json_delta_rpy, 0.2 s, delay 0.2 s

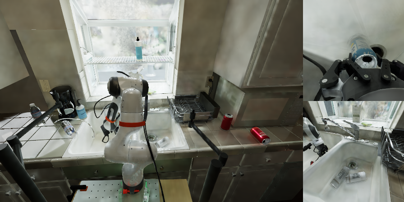R 464 178 -157, 4 -16 -99, 88 48 -4, 67. Camera -478 -87 735, 88 -2 -48, -3 -100 0

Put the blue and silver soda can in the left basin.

{"arm": {"position": {"x": 0.3, "y": -0.4, "z": 0.2}}}
